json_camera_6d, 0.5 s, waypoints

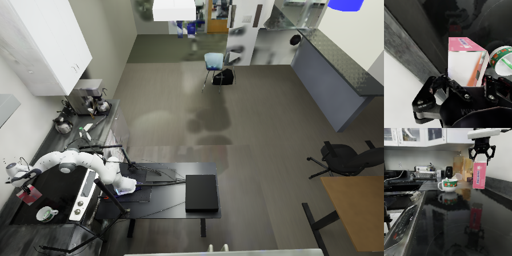R -1498 577 1724, -15 80 58, 87 38 -30, 69. Camera 1877, 0 -66 -75
{"arm": {"position": [-1.498, 0.577, 1.724], "rotation": [0.462, -0.465, 0.756, 0.875, 0.379, -0.301], "gripper": 0.069}}

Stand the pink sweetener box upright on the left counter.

{"arm": {"position": [-1.477, 0.713, 1.621], "rotation": [0.135, -0.573, 0.808, 0.988, 0.141, -0.065], "gripper": 0.028}}
